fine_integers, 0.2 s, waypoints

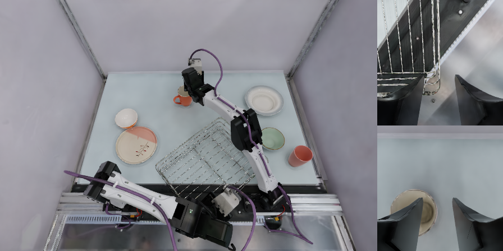R 567 12 148, 90 2 -44, 2 -100 -1, 44. L -69 -52 170, 37 -46 -81, -77 -63 0, 46. Camera -176 11 955, 52 2 -86, 1 -100 -2
56686,1174,14795,-26510,-202,-16462,4420,-6851,-5196,16997,24902,-11770,8106,4592

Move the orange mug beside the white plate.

57344,1795,15793,-26001,162,-17189,4430,-6689,-5779,17072,24855,-11553,8577,4570
